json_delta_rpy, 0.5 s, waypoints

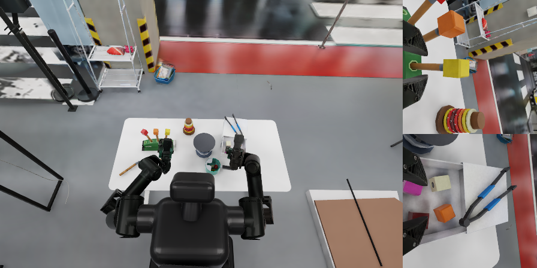R 494 -248 187, 69 -14 -71, -21 -98 0, 50. L 567 196 147, 89 14 -43, 5 -98 -21, 31. Camera -169 -22 1339, 55 -1 -83, 1 -100 2

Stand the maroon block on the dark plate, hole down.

{"right": {"position": {"x": -17.7, "y": -29.9, "z": 15.2}, "rotation": {"roll": 7.0, "pitch": 29.4, "yaw": -4.0}, "grip": 0.54}, "left": {"position": {"x": 0.1, "y": 0.0, "z": -0.1}, "rotation": {"roll": -0.1, "pitch": 0.0, "yaw": 0.0}}}
